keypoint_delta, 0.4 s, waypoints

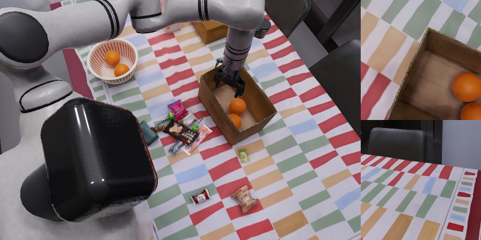R 308 679 -205, 55 57 61, 73 2 -68, 62. L 148 652 384, 7 100 1, 81 -5 -58, 61. Camera 829, 0 92 39, 100 0 0

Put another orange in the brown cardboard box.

L360502578509502520478499480
